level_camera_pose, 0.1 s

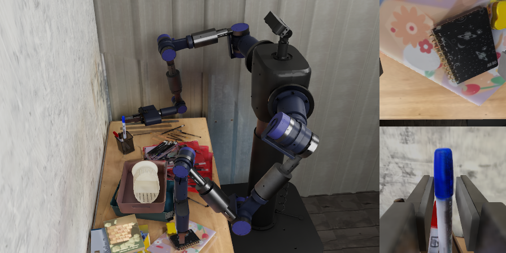R -332 1160 1756, -93 0 -36, -36 6 93, 16. L -34 1191 1035, -2 100 2, -10 -2 99, 90. Camera 1333, 0 56 83, 100 0 0
R417790689407500464464506593016 L491798509498600502490498599090

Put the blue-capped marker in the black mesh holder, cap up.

R417794689407501464464506593009 L492798509498600502489498599090
